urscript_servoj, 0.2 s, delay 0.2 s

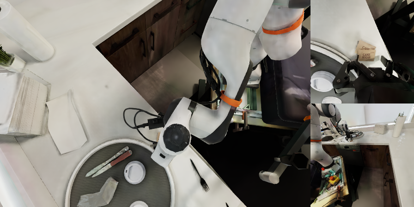R joints 15 29 41 -115 -26 135 -38, 347 487 8, -2 0 -100, -95 -32 2, 81. Camera 405 522 737, 4 -29 -96, -99 -15 0
servoj([0.2670, 0.5097, 0.7083, -2.0084, -0.4555, 2.3550, -0.6578])
rq_move(19)

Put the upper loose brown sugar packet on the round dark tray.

servoj([0.2758, 0.5204, 0.7015, -1.9887, -0.4815, 2.3501, -0.6607])
rq_move(18)
